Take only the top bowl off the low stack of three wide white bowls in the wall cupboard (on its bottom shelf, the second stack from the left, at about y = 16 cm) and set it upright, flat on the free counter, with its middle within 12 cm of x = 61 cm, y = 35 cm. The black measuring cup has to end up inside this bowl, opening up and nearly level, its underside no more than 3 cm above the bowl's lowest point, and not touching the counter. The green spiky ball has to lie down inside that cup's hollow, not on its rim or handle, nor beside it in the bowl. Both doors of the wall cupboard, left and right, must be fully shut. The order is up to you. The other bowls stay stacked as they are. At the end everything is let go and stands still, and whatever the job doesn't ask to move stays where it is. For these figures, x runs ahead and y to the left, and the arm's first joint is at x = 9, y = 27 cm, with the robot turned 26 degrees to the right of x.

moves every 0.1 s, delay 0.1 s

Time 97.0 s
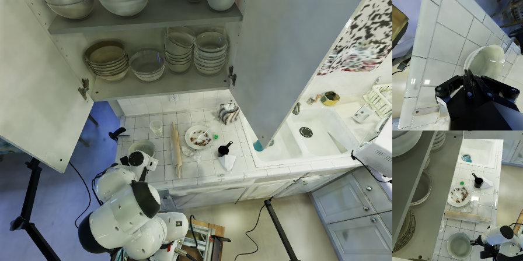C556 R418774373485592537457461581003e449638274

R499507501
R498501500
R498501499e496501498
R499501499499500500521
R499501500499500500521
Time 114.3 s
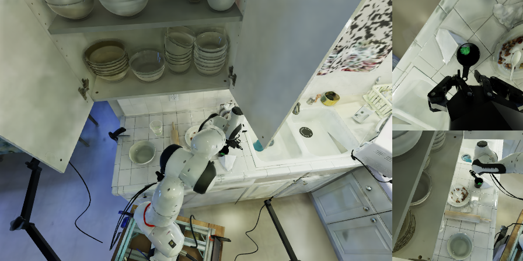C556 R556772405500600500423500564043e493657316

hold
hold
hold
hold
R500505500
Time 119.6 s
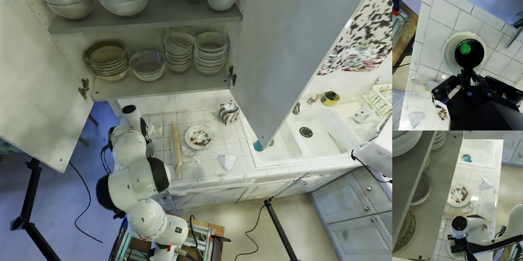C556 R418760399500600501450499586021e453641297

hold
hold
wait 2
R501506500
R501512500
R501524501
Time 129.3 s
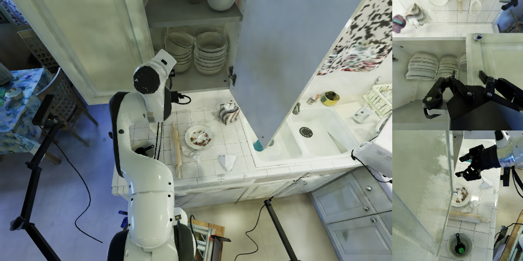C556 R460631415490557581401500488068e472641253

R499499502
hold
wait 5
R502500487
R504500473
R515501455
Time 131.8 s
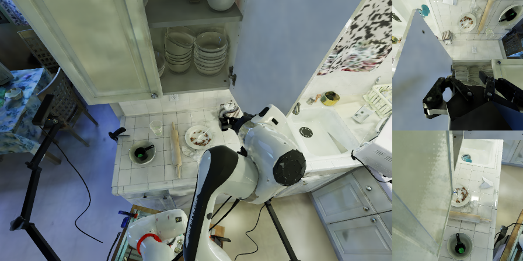C556 R538631354490557582401500488068e488663221

R554499467e520506506
R554498467
R552498472
R549498478
R536498502
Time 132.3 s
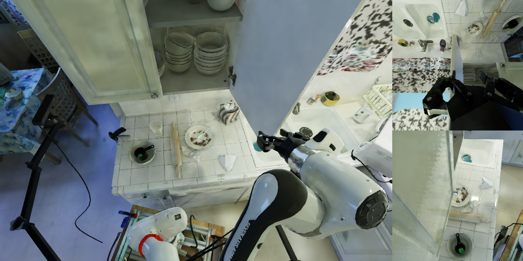C556 R566631337489557582401500488068e497665224

R527498519
R511498530
R503497527
R497498519
R497500515
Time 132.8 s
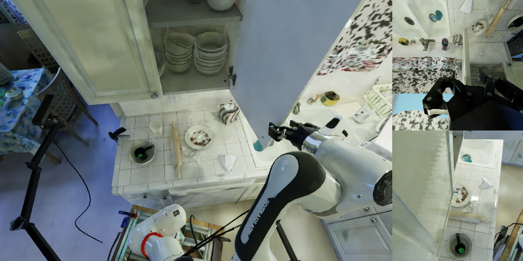C556 R574631347489557581401500487068e504662234

R498500508
hold
R501498497
R501498498
hold
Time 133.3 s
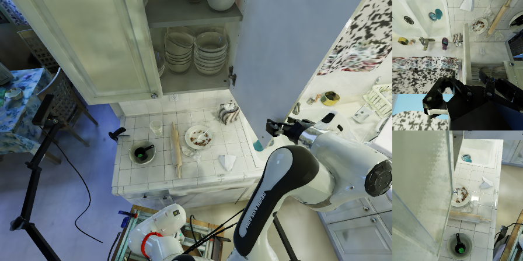C556 R573631350489557581401500487068e504662235

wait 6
R496500498
R492500497
R483501494
R478501493
R471501491
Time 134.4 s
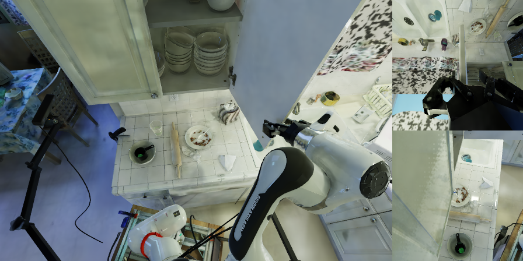C556 R569631349490558581401500488068e501662232

R466501490
R453501490
R444501491
R436501494
R435501498
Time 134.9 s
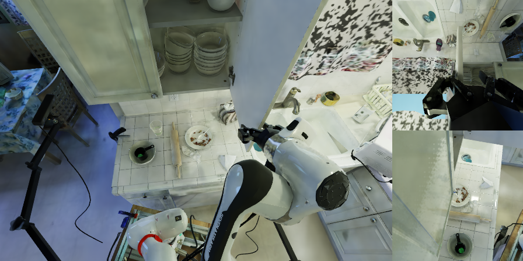C556 R546630344490558581401500488068e490665220

R436501504
R436501509
R438501515
R439500520
R441500525
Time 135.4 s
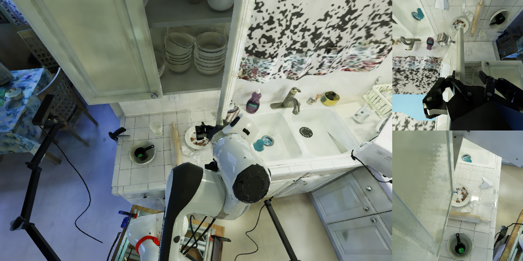C556 R512631348490558581401500488068e479668212

R443500529
R447500535
R450499539
R453499545
R456498548
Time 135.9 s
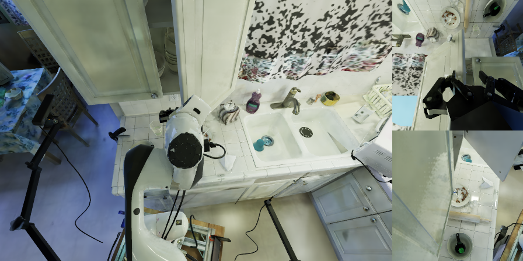C556 R484631366490558581401500488068e473662217

R461498552e490472531
R465498553e489471536
R472497554
R476497553
R481496546
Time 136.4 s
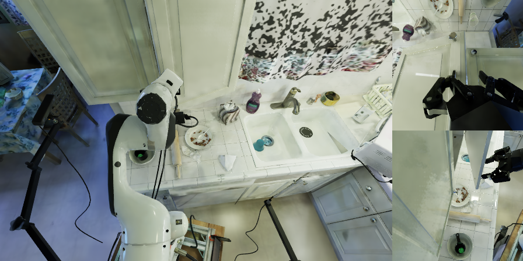C556 R465632394490558581401500488068e469648234

R484497539
R489497529
R491497524
R493497519
R494497516
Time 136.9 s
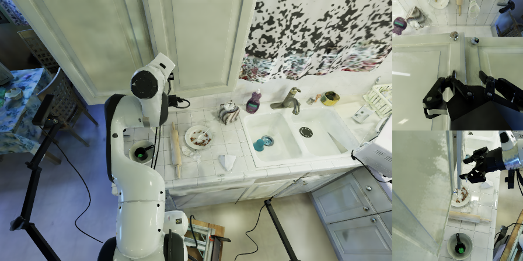C556 R459631412490558581401500488068e467641249

R496498511
R497498508
R498498503
R498497501
R499498500
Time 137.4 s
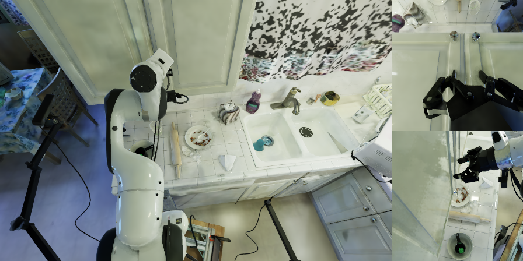C556 R458631416490558581401500488068e466640253

R499498500
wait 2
R500502490
R502505480
R505511460501500500511
R507515448500501499511
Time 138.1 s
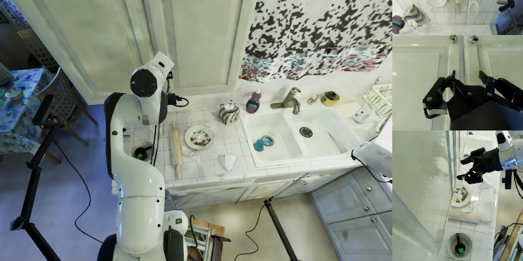C556 R458632411489557581401499487069e467641249

R506515453500501499512
R504510466
R502505487
R501503496
hold
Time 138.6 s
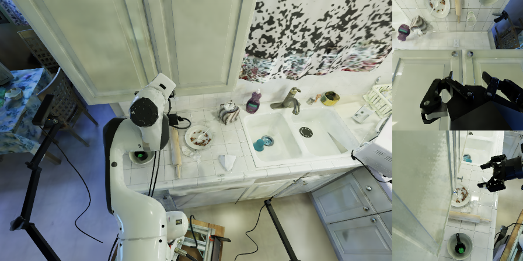C556 R460637394490557581401500488083e469649232

hold
hold
hold
hold
hold
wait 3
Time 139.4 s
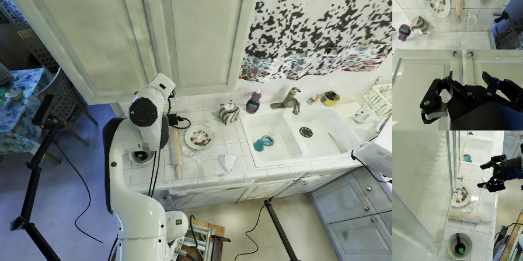C556 R460637394490557581401500488083e468649232

hold
hold
hold
hold
hold
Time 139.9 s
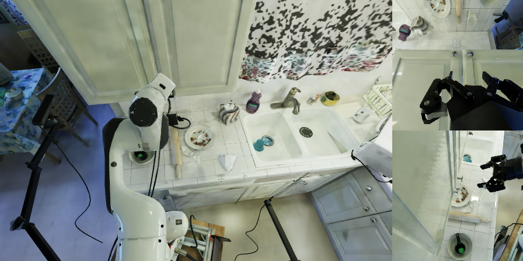C556 R460637394490557581401500488083e468649232

done
